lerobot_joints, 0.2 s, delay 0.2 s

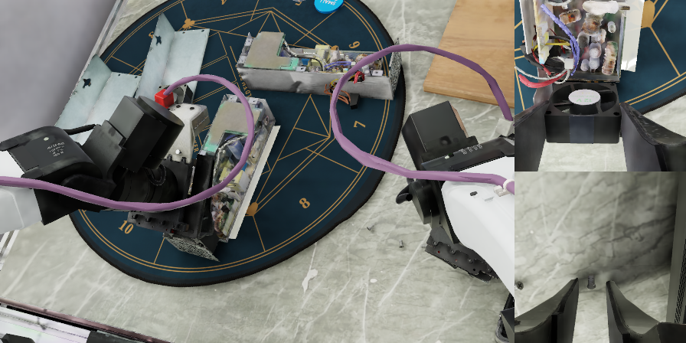R joints 24 91 49 -39 11 48, 242 -204 16, 23 -11 -97, -42 -91 1, 20. L joints -36 85 57 -42 -11 -26, 247 149 72, 37 -4 -93, -14 -99 -1, 54. Camera 5 -206 701, 42 36 -83, 19 -93 -31
{"right_j1.pos": 24.0, "right_j2.pos": 90.6, "right_j3.pos": 48.6, "right_j4.pos": -38.9, "right_j5.pos": 11.3, "right_j6.pos": 47.9, "right_grip.pos": 23, "left_j1.pos": -35.6, "left_j2.pos": 85.1, "left_j3.pos": 56.6, "left_j4.pos": -42.5, "left_j5.pos": -11.1, "left_j6.pos": -25.9, "left_grip.pos": 62}

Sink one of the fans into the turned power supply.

{"right_j1.pos": 24.6, "right_j2.pos": 90.6, "right_j3.pos": 48.4, "right_j4.pos": -39.2, "right_j5.pos": 10.8, "right_j6.pos": 49.1, "right_grip.pos": 23, "left_j1.pos": -35.6, "left_j2.pos": 85.4, "left_j3.pos": 56.5, "left_j4.pos": -42.2, "left_j5.pos": -10.1, "left_j6.pos": -24.9, "left_grip.pos": 48}
